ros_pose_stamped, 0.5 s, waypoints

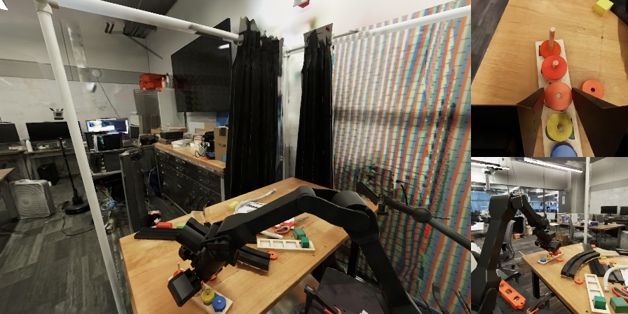R 454 228 49, 55 4 -83, 7 -100 0, 34. Camera 49 460 524, 69 -68 -24, -71 -71 -2
pose: {position: {x: 0.4543, y: 0.2282, z: 0.0489}, orientation: {x: -0.956, y: -0.036, z: -0.290, w: 0.009}}
gripper: {position: 0.0338}

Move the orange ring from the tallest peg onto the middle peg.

pose: {position: {x: 0.4539, y: 0.2290, z: 0.0311}, orientation: {x: -0.957, y: -0.036, z: -0.288, w: 0.008}}
gripper: {position: 0.0299}
